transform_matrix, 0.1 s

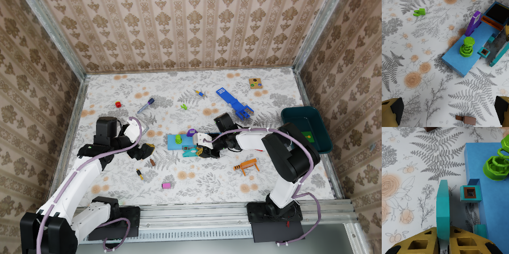R 249 -29 44, -2 77 -64, 100 3 0, 8. L 263 179 151, 49 -55 -67, -74 -67 1, 84. Camera -138 -9 939, 49 1 -87, -3 -100 -2
right matrix: -0.021 1.000 -0.023 0.249 0.640 0.031 0.768 -0.029 0.768 0.001 -0.640 0.044; gripper: 0.008
left matrix: 0.453 -0.742 0.495 0.263 -0.493 -0.671 -0.554 0.179 0.743 0.007 -0.669 0.151; gripper: 0.084

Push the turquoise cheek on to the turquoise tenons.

right matrix: -0.017 1.000 -0.005 0.254 0.640 0.014 0.768 -0.027 0.768 0.010 -0.640 0.045; gripper: 0.000
left matrix: 0.444 -0.749 0.492 0.263 -0.503 -0.662 -0.555 0.178 0.742 -0.001 -0.671 0.151; gripper: 0.083
